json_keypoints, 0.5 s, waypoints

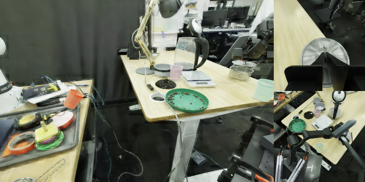R 465 -228 113, 67 -37 -64, -48 -88 0, 2. Camera -156 554 337, 86 -18 -48, -21 -98 -2
{"arm": {"points": [385.0, -183.9, 189.9, 470.8, -218.2, 112.5, 460.0, -237.9, 112.6]}}

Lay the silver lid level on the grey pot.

{"arm": {"points": [372.9, -16.0, 206.0, 465.1, -25.6, 129.2, 460.9, -45.2, 129.3]}}
